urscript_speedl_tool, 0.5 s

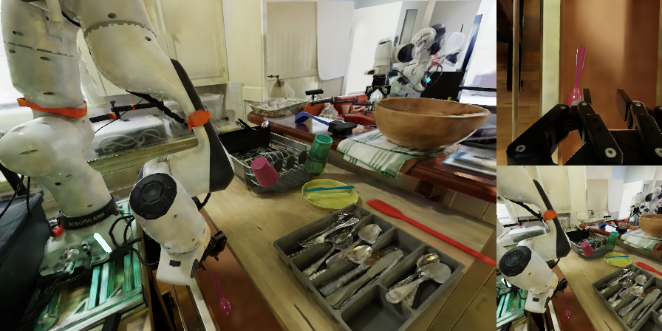R -134 470 379, 3 92 40, 82 -26 52, 32. Camera 437, -3 44 90, 100 6 0

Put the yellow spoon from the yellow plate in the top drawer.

speedl(in_tool([0.030, 0.112, -0.119, 0.07, -0.06, -0.22]), a=5)
rq_move(158)
